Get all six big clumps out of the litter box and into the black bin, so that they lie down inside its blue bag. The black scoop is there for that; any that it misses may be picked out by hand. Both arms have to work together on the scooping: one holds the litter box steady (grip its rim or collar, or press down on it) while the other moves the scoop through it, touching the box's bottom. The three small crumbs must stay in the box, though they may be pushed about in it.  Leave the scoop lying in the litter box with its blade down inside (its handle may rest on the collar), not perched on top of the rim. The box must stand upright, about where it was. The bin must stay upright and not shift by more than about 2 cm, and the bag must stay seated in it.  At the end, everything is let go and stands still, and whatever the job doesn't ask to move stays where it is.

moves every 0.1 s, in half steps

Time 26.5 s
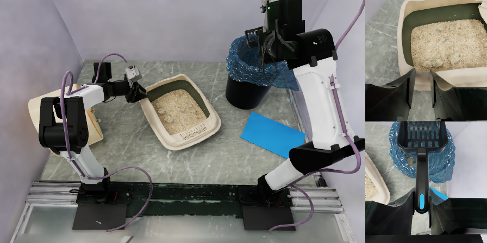C557 R572614382519555582596471498022 L467681398585535539539507408025

R432522475491490511490 L491556475477494506500
R434526475489490513490 L491556473477494506500
R432532475487490513490 L491554475477494506500
R416538473485486512490 L491554473477494506500
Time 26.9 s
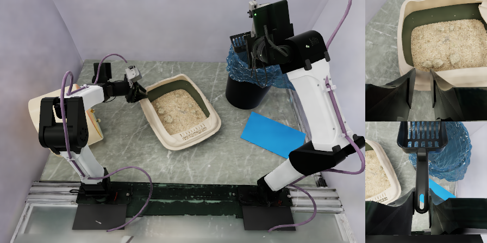C557 R560616378508558581597477507022 L467681398585534539539508408025

R426536478485488510490 L491554475477494506500
R426544478481488510490 L491554475477494506500
R426552478477488508490 L491554475477494506500
R412558475475486509490 L491554475475494505500
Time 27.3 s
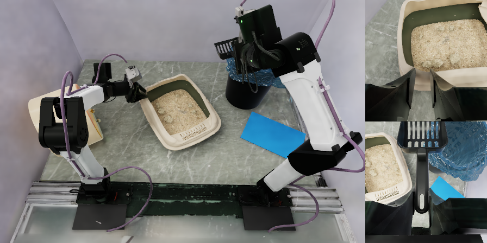C557 R549620374498562578597482517022 L467681398585534539539508408025

R426550478477488508490 L491556473475494505500
R428552474477490506490 L491554475475494505500
R429554470477490506490 L491554475477494506500
R417558465475488505490 L491554475477494506500
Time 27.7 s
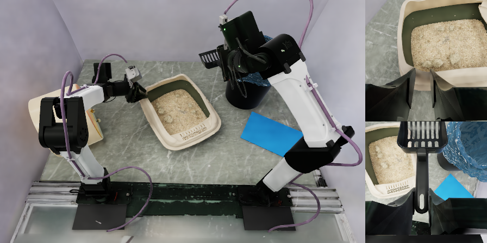C557 R539624370490568573596487525022 L467681398585534539539508408025

R433554471475490503490 L491554475477494506500
R435564471472492501490 L491554475477494506500
R435570467470492499490 L491554475475494505500
R424572458470490499490 L491554473475494505500
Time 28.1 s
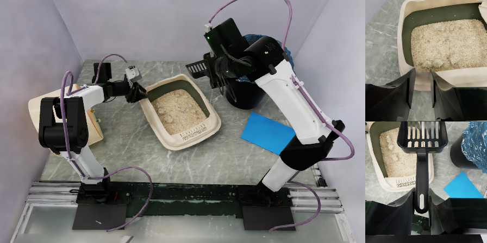C557 R529630366484574566594492532022 L467681398585534539539508408025

R438562463474492499490 L491554475475494505500
R442570464472492497490 L491554475477494506500
R446578464468494495490 L491554475477494506500
R438590457465492492490 L491554475477494506500
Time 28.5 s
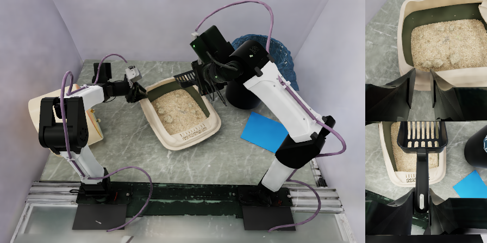C557 R520635362479578558592496538022 L467681398585534539539508408025

R448586460467494490490 L491554475477494506500
R452596461465494488490 L491554475475494505500
R458598461463496488490 L491554475475494505500
R458604459463496486490 L491554475475494505500
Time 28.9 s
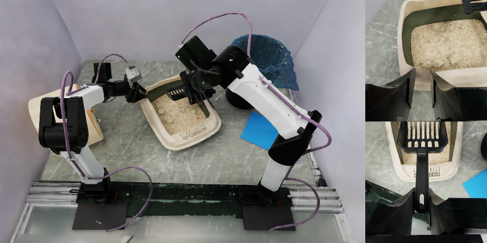C557 R513644358478585548591500542022 L467681398585534539539508408025

R462594464465496486490 L491554475477494506500
R473592471469498485490 L491554475477494506500
R484582478473500485490 L491554475477494506500
R492576483475502485490 L491554475477494506500
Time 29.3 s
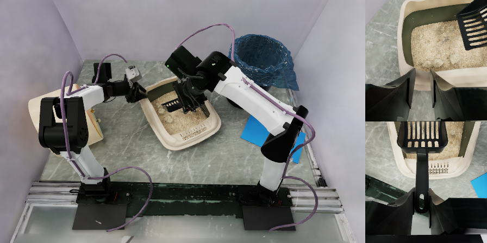C557 R509654355481591538590501544022 L467681398585534539539508408025

R494572485477502486490 L491554475475494505500
R493568487479502486490 L491554473475494505500
R497562490481504486490 L491554475475494505500
R499556490483504488490 L491554475477494506500
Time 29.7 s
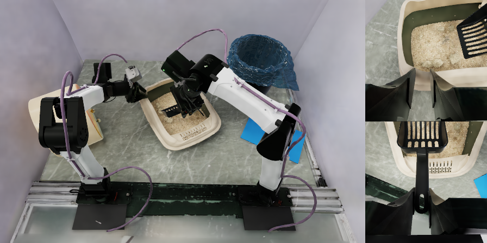C557 R508659355483593533589500545022 L467681398585534539539508408025

R501554490485504488490 L491554475477494506500
R501554490485504488490 L491554475477494506500
R499554492485504488490 L491554475477494506500
R499548494487504489490 L491554475475494505500
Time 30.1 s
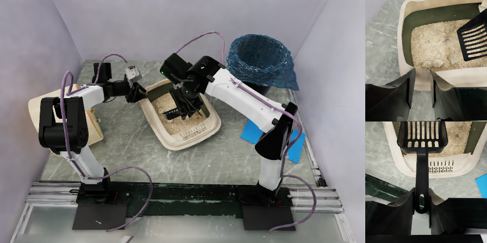C557 R507661354485594530589500545022 L467681398585534539539508408025

R501544494487504491490 L491554475475494505500
R503538492489504491490 L491554475475494505500
R503534492489504491490 L491554475477494506500
R503534492491504491490 L491554475477494506500
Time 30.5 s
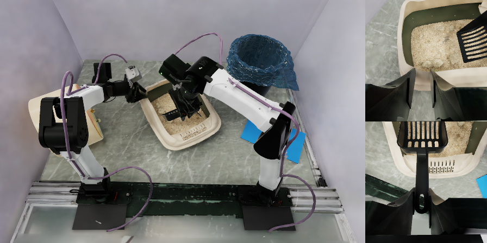C557 R507662354485594529589500545022 L467681398585534539539508408025

R505534492491504491490 L491554475477494506500
R505530492491504493490 L491554475477494506500
R505520494492502495490 L491554475475494505500
R502510496 L491554475475494505500
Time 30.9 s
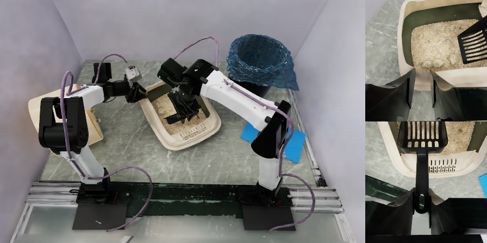C557 R507666353489596526590499544022 L467681398585534539539508408025

R502502496 L491554475475494505500
R502500496 L491554475477494506500
L491554475477494506500
L491554475477494506500
L491554475477494506500
L491554475475494505500
L491554475475494505500
L491554473475494505500
L491554475477494506500
L491554475477494506500
L491554475477494506500
L491554475477494506500
L491554475475494505500
L491554475475494505500
L491554475475494505500
L491554475477494506500
R502504496494500495490 L491554475477494506500
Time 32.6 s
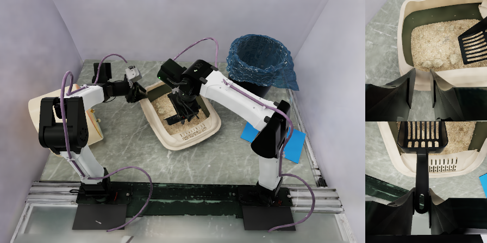C557 R507667353489596525590499543022 L467681398585534539539508408025

R503510494487500491490 L491554475477494506500
R498520498483498490490 L491554475477494506500
R487528505483498492490 L491554475475494505500
R487536511488498495490 L491554475475494505500
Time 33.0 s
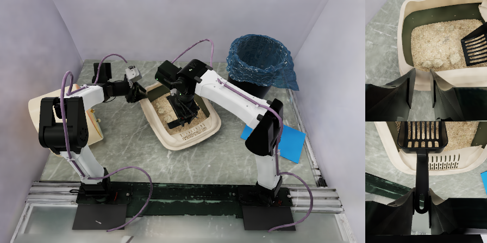C557 R507670352494598518590498544022 L467681398585534539539508408025

R486534515496496500490 L491556475475494505500
R484528516506496505490 L491554475477494506500
R482528518513494509490 L491554475477494506500
R480526520519494512490 L491554475477494506500
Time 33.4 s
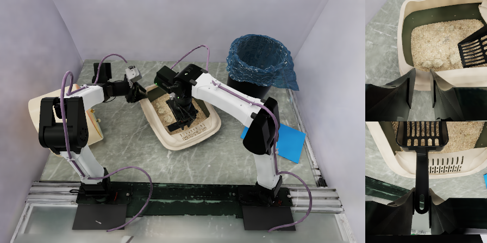C557 R507676352495599516590497544022 L467681398585534539539508408025

R475514524524494517490 L491554475475494505500
R468510537523492514490 L491554475475496505500
R461510548521490510490 L491554475475494505500
R453506559519490508490 L491554475477494506500
